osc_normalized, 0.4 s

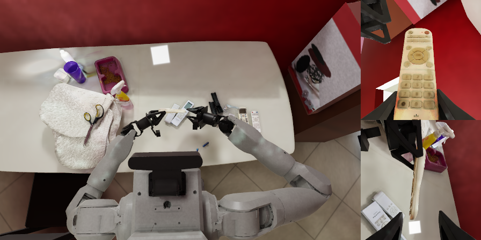R 459 -93 263, 41 83 -38, 70 -2 71, 41. L 481 40 226, 46 -87 18, 58 14 -80, 44. Camera 79 -27 1302, 31 -2 -95, -2 -100 1

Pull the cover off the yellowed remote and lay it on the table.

[0.000, 0.118, 0.108, -0.098, 0.382, 0.041, 0.17, -0.029, 0.066, 0.039, 0.127, -0.389, -0.041, 1.00]
